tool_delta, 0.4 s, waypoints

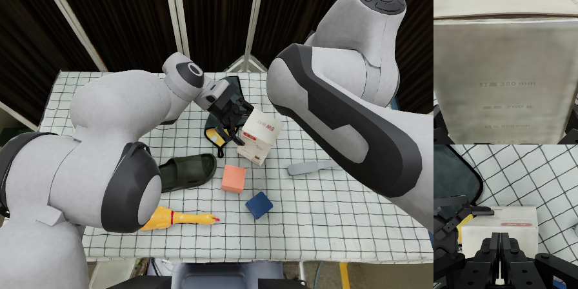R 176 542 343, -12 98 14, 83 17 -53, 1. L 109 715 331, 74 43 -51, -57 -1 -83, 85. Camera 824, 0 93 38, 100 0 0

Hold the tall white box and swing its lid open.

R500500500500500500499 L502498503503501499485
